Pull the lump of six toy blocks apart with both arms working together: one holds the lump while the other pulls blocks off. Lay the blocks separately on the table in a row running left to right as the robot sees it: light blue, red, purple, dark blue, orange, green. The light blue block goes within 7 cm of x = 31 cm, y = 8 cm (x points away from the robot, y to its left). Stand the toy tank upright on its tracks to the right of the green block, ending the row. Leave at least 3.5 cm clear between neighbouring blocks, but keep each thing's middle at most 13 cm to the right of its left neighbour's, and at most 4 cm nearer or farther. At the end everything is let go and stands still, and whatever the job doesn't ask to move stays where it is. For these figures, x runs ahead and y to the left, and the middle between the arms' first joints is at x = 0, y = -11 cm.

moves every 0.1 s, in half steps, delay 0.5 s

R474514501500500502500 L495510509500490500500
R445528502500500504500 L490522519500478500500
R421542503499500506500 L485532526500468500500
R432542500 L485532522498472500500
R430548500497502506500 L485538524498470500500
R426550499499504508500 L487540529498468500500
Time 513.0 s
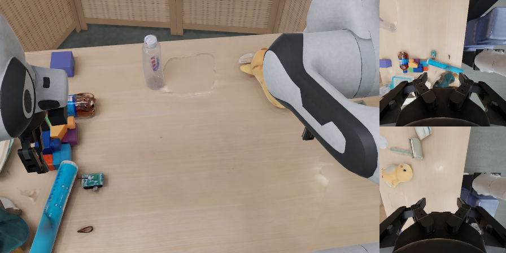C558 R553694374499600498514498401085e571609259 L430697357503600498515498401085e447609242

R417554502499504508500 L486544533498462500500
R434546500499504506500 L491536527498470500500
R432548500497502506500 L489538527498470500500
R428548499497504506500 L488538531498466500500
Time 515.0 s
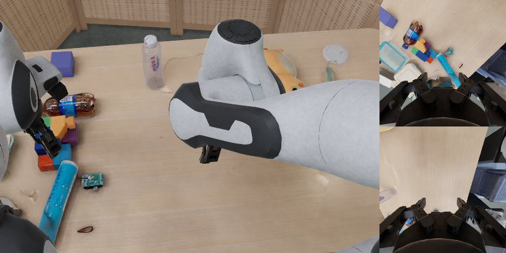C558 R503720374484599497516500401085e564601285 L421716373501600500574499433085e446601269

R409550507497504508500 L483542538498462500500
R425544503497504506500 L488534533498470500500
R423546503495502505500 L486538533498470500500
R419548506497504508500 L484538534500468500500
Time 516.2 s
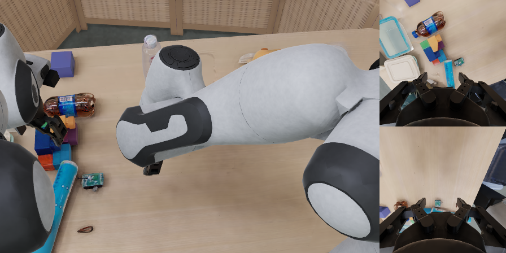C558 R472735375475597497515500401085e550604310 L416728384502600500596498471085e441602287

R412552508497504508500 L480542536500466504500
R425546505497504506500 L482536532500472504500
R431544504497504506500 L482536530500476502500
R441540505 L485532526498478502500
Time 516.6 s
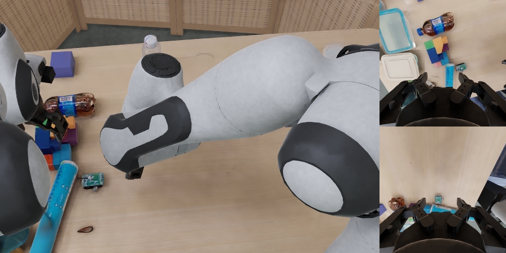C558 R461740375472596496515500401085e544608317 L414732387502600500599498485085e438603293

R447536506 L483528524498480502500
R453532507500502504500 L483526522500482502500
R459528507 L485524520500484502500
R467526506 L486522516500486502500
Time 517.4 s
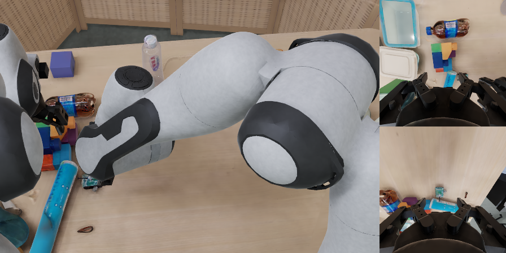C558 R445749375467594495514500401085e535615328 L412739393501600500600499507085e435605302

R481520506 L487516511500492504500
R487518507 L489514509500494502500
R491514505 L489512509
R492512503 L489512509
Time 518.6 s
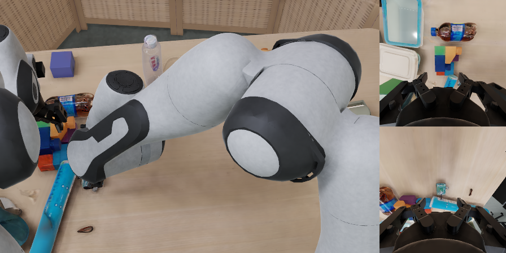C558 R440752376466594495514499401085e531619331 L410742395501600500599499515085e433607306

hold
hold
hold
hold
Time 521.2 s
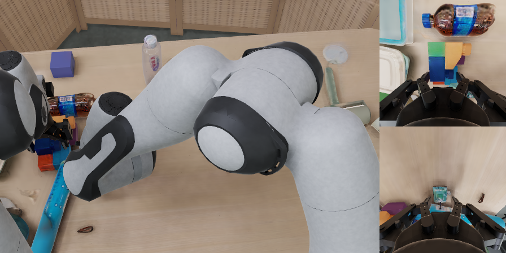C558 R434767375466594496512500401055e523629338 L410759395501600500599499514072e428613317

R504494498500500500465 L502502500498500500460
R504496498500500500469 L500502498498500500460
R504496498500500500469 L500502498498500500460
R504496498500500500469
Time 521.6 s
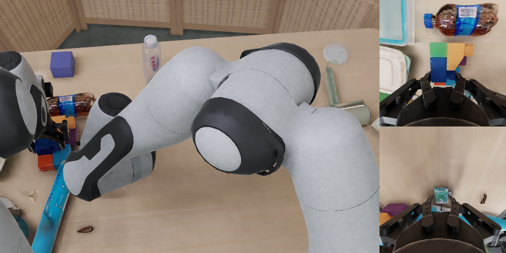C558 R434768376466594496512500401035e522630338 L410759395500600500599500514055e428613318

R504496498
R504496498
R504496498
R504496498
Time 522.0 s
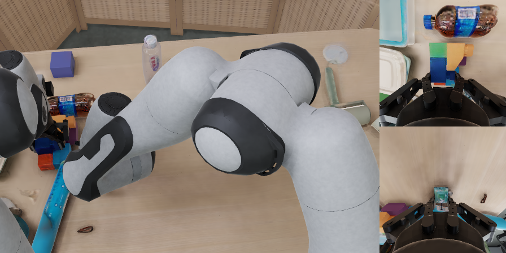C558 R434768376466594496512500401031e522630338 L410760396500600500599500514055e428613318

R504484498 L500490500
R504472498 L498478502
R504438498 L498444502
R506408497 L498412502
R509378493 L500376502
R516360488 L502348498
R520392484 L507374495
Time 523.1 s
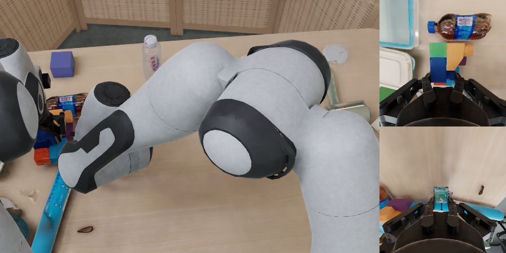C558 R431755378464593497511502401031e526624334 L408749397499600498599501514055e430611313

R518504488 L514488486
R513498489 L511486489
R507494493 L507484493
R504490496 L503486494
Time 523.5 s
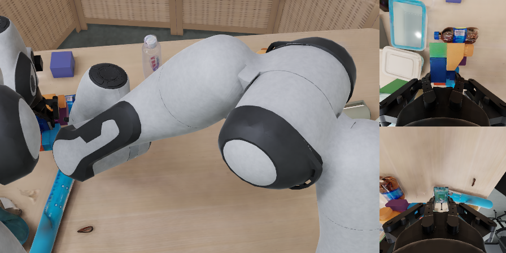C558 R432746377464593497511502401031e530618329 L408740398498600499599502515055e433607307

R502492498 L498490496
R500494500 L498496498
L496502500
L496504502
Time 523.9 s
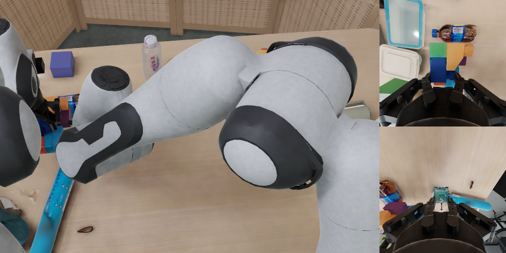C558 R434747376466594496512500401031e530618328 L410740396500600499599500514055e433607306

L496506502
L498504504
L500504504
L500504504
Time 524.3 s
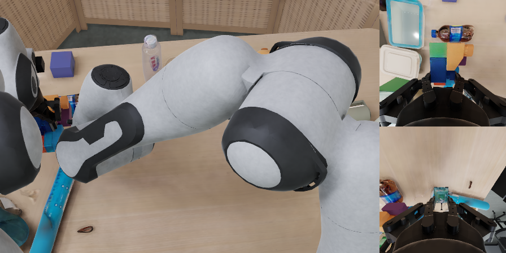C558 R435746376466594496512500401031e531617328 L410738396500600500599500513055e434606304

L500504504
L500504504
L500504504
L498504504
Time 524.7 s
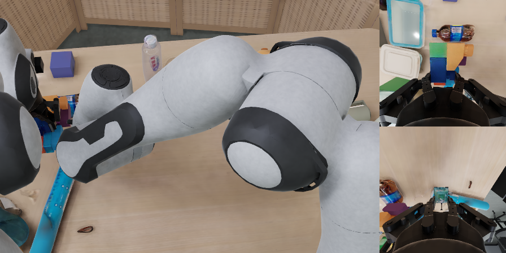C558 R435746375466594496512500401031e531617328 L410738395500600500599500514055e434606303

L497502506
L497500506
L497500506
L499500506
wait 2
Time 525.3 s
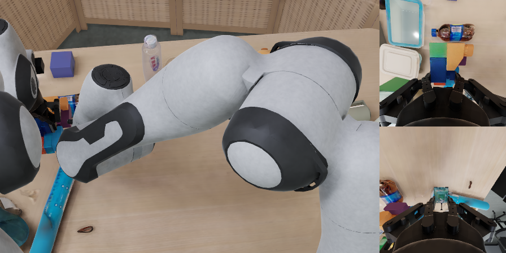C558 R435746376466594496512500401031e531617328 L410739395500600499599500514055e434606304

hold
hold
hold
hold
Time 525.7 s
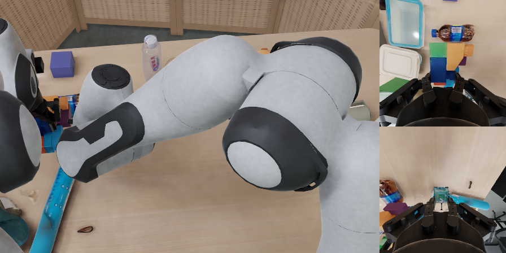C558 R435746376466594496512500401031e531617328 L410738396500600500599500514055e434606304

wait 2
R526500503500490500490 L514500502500516500490
R556500505500482500490 L530500504500532500490
R586502506500474500490 L542502505500546500490
R608500505500470498490 L550502506500552500490
R619496500500468498490 L552502504500556500490
R622488494500466498490 L552504502500556502490
R620486488502466498490 L550504500500558502490
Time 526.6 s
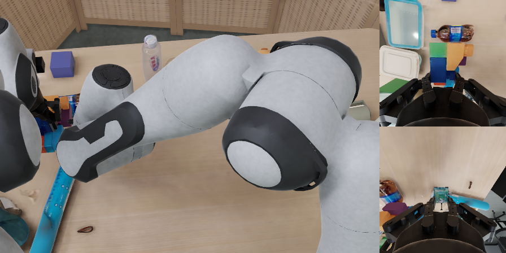C558 R436746376465594495514500401031e532617329 L411739396500600500600500508055e434606304

R618484486502466498490 L550504500500558502490
R618486486502466496490 L549504498500558502490
R618486486502466496490 L547506497502558502490
R618488486502468498490 L547506497502558502490
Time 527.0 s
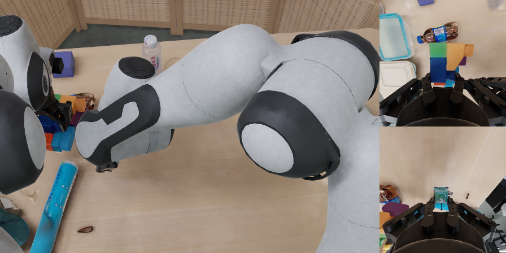C558 R449748379466593490527499404031e538615330 L418739398501600500598499482055e435606305

R618488488502468498490 L547506497500558502490
R618490488502468498490 L547506497500558502490
R618490488502466498490 L549506498500558504490
R618490488502466498490 L548506500500560504490
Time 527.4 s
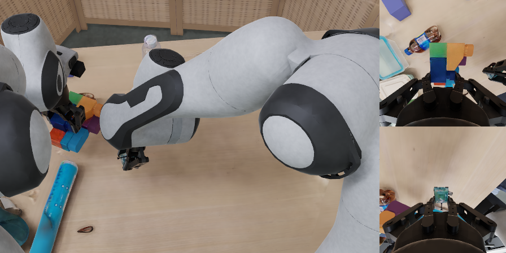C558 R464748380468594485542499409031e544612329 L426739399501600500590499455055e436606305

R620490488502468498490 L548504500502560504490
R622490490502468496490 L546504501502560502490
R622490490502468496490 L546504503500558502490
R624490492502466496490 L544506503500558502490
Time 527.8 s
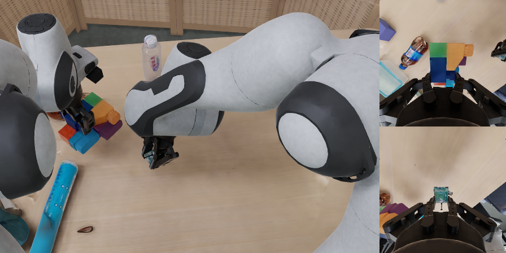C558 R479748381471593480555500417031e549610326 L434739400502600500574499432055e438606306

R624490492502466496490 L546506503500558502490
R624490492502466496490 L546506505500558502490
R622492490503466494490 L547504508500558504490
R622492490503464494490 L547504508500558504490
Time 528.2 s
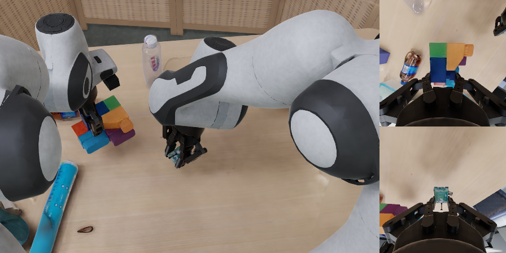C558 R494748382473593476566500425031e553608324 L441739401501600500551499414055e439606306

R620492488503464494490 L547504508500560502490
R620492488502466496490 L547504508500560502490
R620492490500466496490 L545506507500560502490
R620492490500466496490 L545506507500558502490
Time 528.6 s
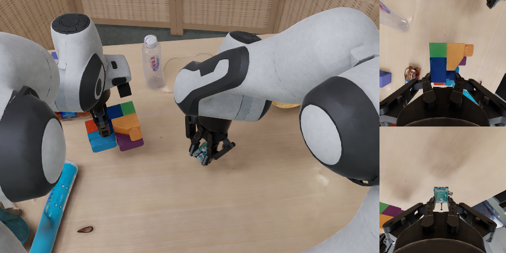C558 R507748383476593473576501435031e556607323 L448740401501600500529499404055e440607307

R620490490500466496490 L547506508500558502490
R618490490500466496490 L547506508500558502490
R616490488500466496490 L547506508500558502490
R614490489500466496490 L547506508500558504490
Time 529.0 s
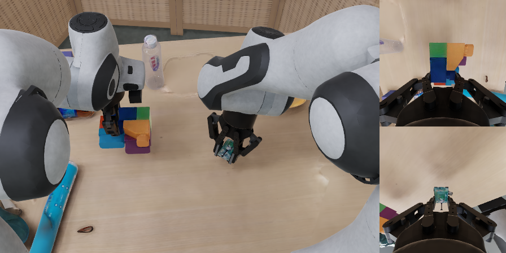C558 R522749384481594471585501447031e559606322 L455740402501600500500500400055e441607308

R614490489500466496490 L547506508500560504490
R614490489500466498490 L547506508500560504490
R614490491500466498490 L548504506500560502490
R614488491500466498490 L548504506498558502490
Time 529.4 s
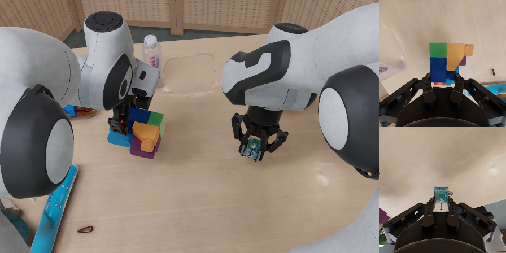C558 R540749385486594468593501462031e562606322 L464741403502600500469501405055e442608310

R614488493500466498490 L546506505498558504490
R611488495498466496490 L546506505498558504490
R611488497498466496490 L546506505498560504490
R609490499498466498490 L546506503498560504490
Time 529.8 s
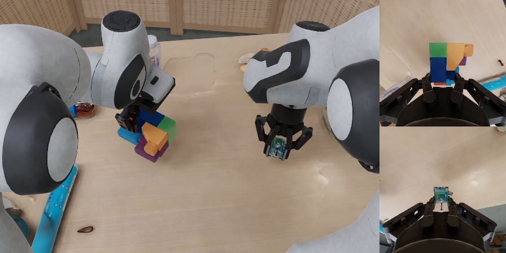C558 R555749386491594467597501477031e565606322 L472741404502600501443502418055e443609313

R609492499498466498490 L546506503497560506490
R599510498498470498490 L546508503497558506490
R589528498496472498490 L546508503495558505490
R561550499496480498490 L546524503495558505490
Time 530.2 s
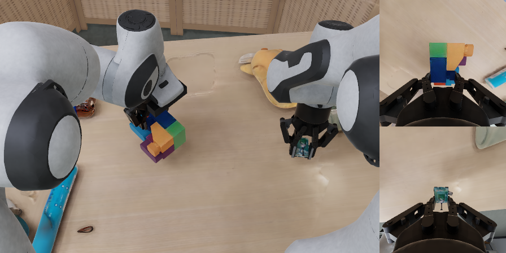C558 R570749386497594467600501492031e568606322 L479741406503600502422503437055e443610315

R538562500498486498490 L540536503495556505490
R522556503500490498490 L528538501495542505490
R516546502500492498490 L516542502496528504490
R516534504500494498490 L506540503498516504490
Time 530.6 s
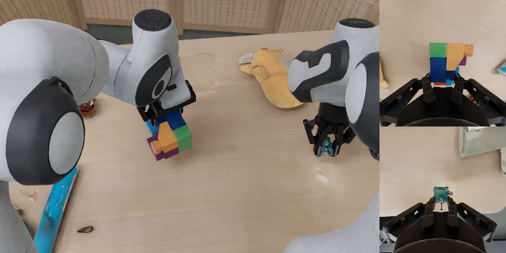C558 R584749386501594467600501506031e571607323 L487742407503600502408504461055e444612318

R516524504 L500538502498510504490
R518518504502496496490 L500534504500508504490
R518516504502496496490 L498532504502506504490
R518516502502496496490 L498528504502504504490
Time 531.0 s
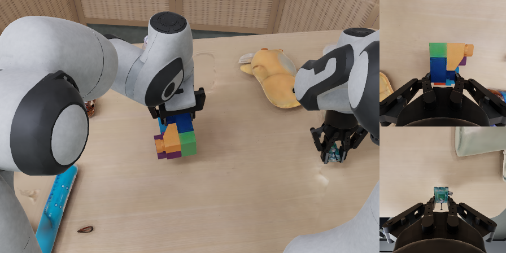C558 R587757386502594466600501510031e573609328 L493746407503600501402503482055e444615322

R516516502 L498528504502504504490
R516516500 L498526504
R516514500 L498522504
R516510500 L496518504
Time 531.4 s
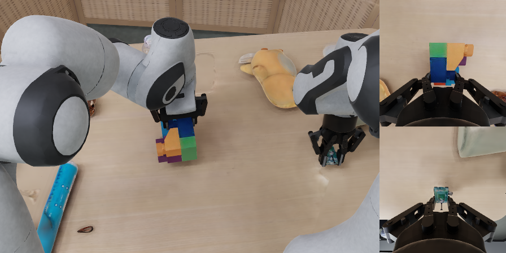C558 R587760386502594465599501510031e574610331 L493750407503600499401503485055e443617326

R516508502 L496512504
R516504502 L496508504
R516504502 L496506504
R516502502 L496506504
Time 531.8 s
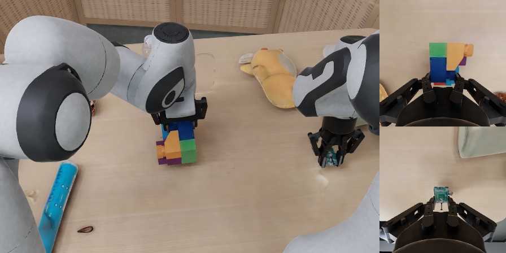C558 R587762386502594466599502510031e574611333 L493753407503600499401503487055e443619328

R516504500 L498504502
R514502500
R508502499
hold
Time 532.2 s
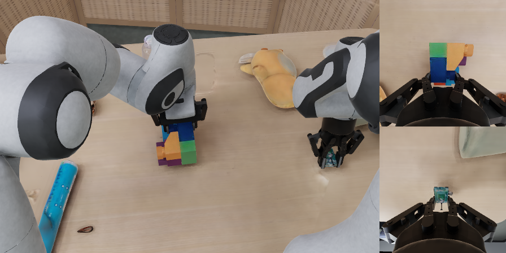C558 R587762386502594465599502510031e574612333 L493754407503600499401503487055e443619328

hold
hold
R496500498
R496500498
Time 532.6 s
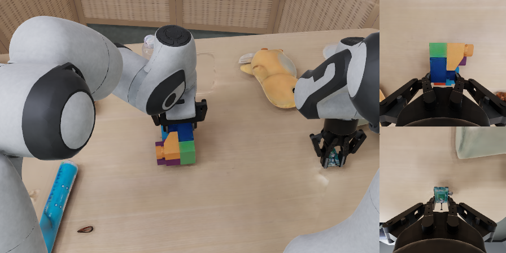C558 R589762386504594466599500512031e574612333 L493755407501600500401501488055e444619329

hold
hold
hold
hold
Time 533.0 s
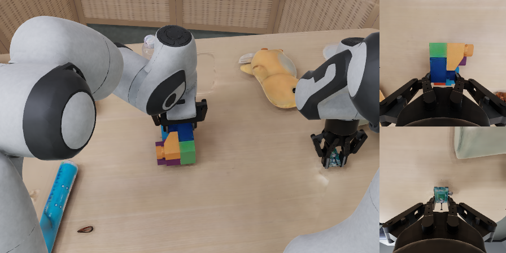C558 R589762387504594466599500512031e574612333 L493755407501600500401501487055e444619329

hold
hold
hold
hold
hold
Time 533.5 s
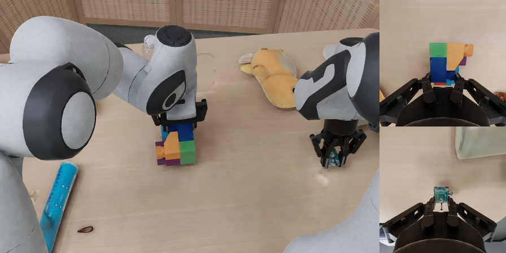C558 R589763386504594466599500512031e574612334 L493755407501600500401501487055e444620329

R500506502 L502508500
R502514504 L502516502
R502520504 L502520502
R502524502 L502524504
R502524502 L502522504
R502522502 L504518504
R502518504 L504514504
R501514506 L504510504
R501510506498500500524 L504508504502500500523
R501506506498500500524 L504504504502500500523
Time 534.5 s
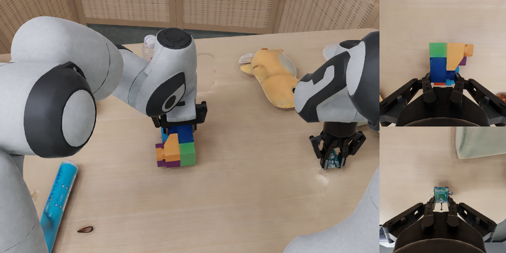C558 R589765386504594467599500512031e575613335 L493757407501600499401501487055e444621330

R501504508498500500524 L502502504502500500523
R503504508500500500518 L502502504502500500517
R503504508500500500509 L502502504502500500508
R503504506
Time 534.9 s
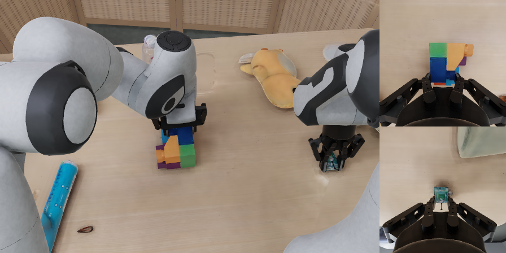C558 R589767386504594467599500512031e575613336 L493759407501600499401501487055e444622331

R501504506
R502502504
hold
hold
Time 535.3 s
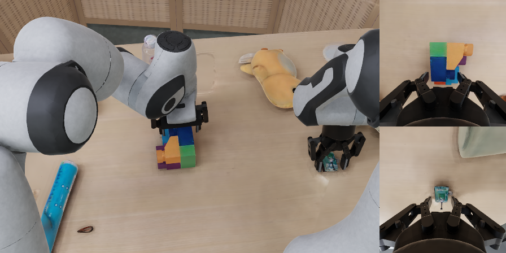C558 R589767386504594467599500511055e575614337 L493759407501600500401501487078e444622331

hold
hold
hold
R499478506 L498478498
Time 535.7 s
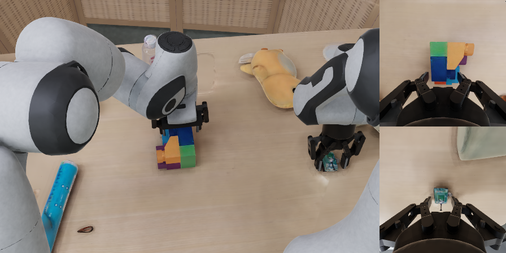C558 R589767387504594467599500511055e575614337 L493759407501600500401501487078e445622331

R499458512 L498454496
R497422524 L495420491496492496471
R492388531 L490390483493486493471
R486374535 L481402474489478491474
R480372534 L472428466485472488482
R475390523 L470460460485474488491
R448420518497498506522 L469484452484472486500
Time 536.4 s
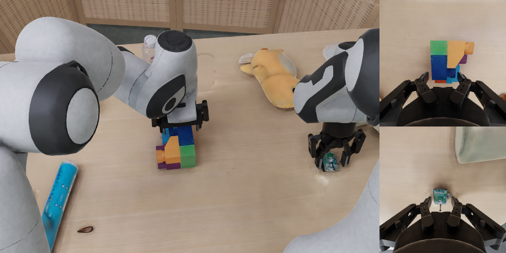C558 R590765389504594467599499511055e575613336 L494757409502600501401502486074e444621330

R422446513497498506522 L472496450482470484500
R416468508495498505520 L477496453484472486500
R405484507495500505511 L479494455486470486500
R399490506495502505500 L481492457486468486500
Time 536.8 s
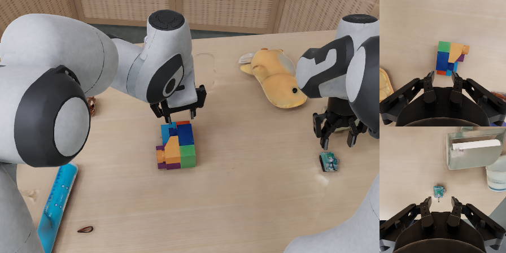C558 R590749395507594467599497511055e572610330 L492745409507600499404507471048e443616324

R407494505495504505500 L483490458486470486500
R403498507495504505500 L481490459486466484500
R400502508496504504500 L481490459486464484500
R406502509494504503500 L483490460488466486500
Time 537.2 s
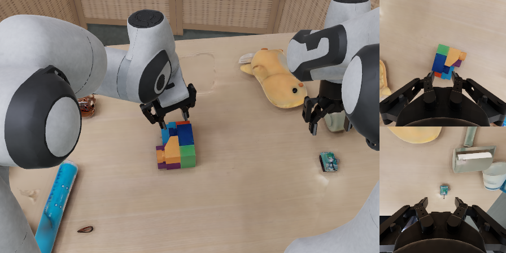C558 R582743398507594467599497513076e570608327 L489746406514599494410510458048e441615323

R402504509494502503500 L483490460488466486500
R398504510493502505500 L483492460488464484500
R406502511493504505500 L484492462489466487500
R402502511493504505500 L482492462489464487500
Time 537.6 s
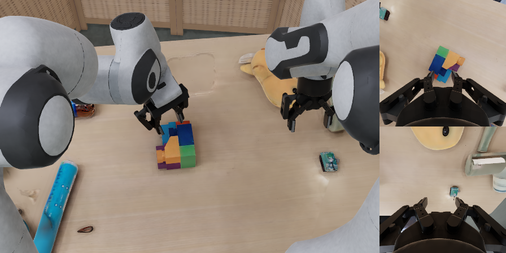C558 R568743400507594467599498513077e567608328 L487747404523597491420514442048e439615322

R400502512493504505500 L482492462489464487500
R406502511493504505500 L484492464489466487500
R400502510493502505500 L482492464489466487500
R398502510493502505500 L482494464490464485500
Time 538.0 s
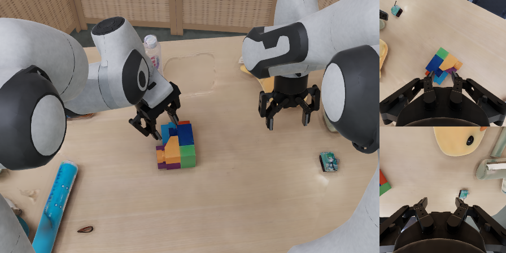C558 R555744402507594466599497514077e564610331 L484747401532594489432515428048e437614321

R404502509494504503500 L484494466489466487500
R400502510492504503500 L484494466489464487500
R398502510491504505500 L482494466489464487500
R404502511491504505500 L484492466491466487500
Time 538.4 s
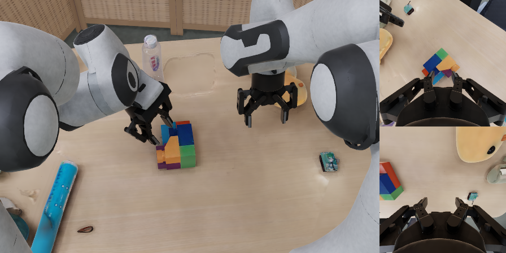C558 R543744404507594465599498513077e561612334 L482748399540591490446514417048e435613319

R400502510491502505500 L482494466491464487500
R398502510491502505500 L482494466489464487500
R404502509491502505500 L484494466491468489500
R398502510491504505500 L482494466491466487500
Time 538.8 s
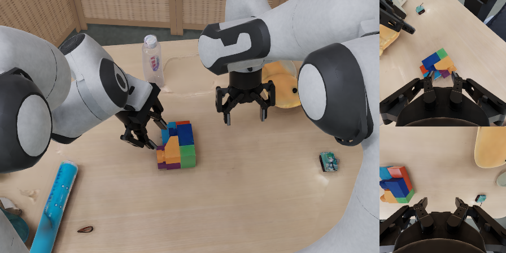C558 R532745406507593465599497513077e559614337 L480748397547588492460513409048e433613318

R400502510491504505500 L484494466491466487500
R404500511491504505500 L484494468491468489500
R427498505494502503500 L487494472495478491500
R437498505494502503500 L489492475497482494500
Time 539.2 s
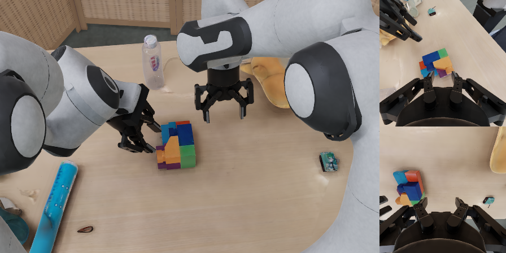C558 R517746408507593464599498513077e554618342 L477749394555584496481508402048e432612316

R445496504494502503500 L491492477499484494500
R449494502493502505500 L493492477499486494500
R454494501493502505500 L493492477499486494500
R458494499494502503500 L493492477500488496500
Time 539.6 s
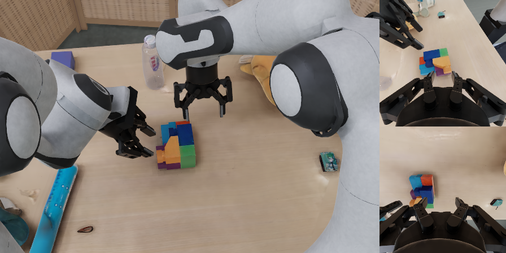C558 R506747410507593463599498513077e551622346 L475749392560580501497504400048e431611315

R460494497494502503500 L495492477500490496500
R462494498494502503500 L495490477500492496500
R462494496494502503500 L494492479500492496500
R464494496494502503500 L494492479500492496500
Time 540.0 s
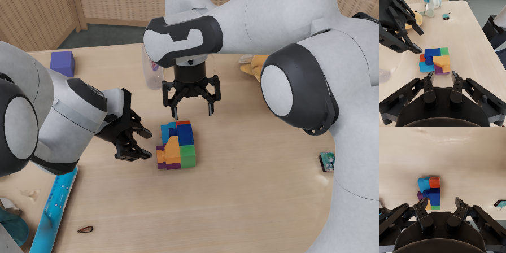C558 R500748411507593463599498513077e548624348 L474749391562579504505501400048e430611314

R468492494494502503500 L496490481502494496500
R474492495493502505500 L498490482
R481492494493502505500 L500490482
R483492492493502505500 L500490482
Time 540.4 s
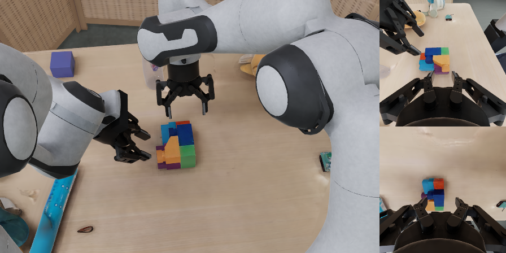C558 R497748412507592462599498513077e547626349 L473750390563578506510499400048e430611314

R485490492494500503500 L500490484
R485490492494500503500 L498492484
R485490492496500504500 L497494490
R489494495 L499496494
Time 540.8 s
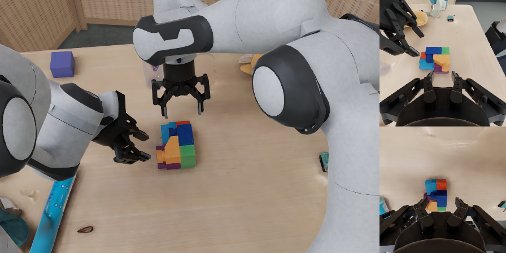C558 R495748412507592462599498512077e546627350 L473750390563577507513498401048e430610313

R494498497 L500496498
hold
L504498502
R504502500
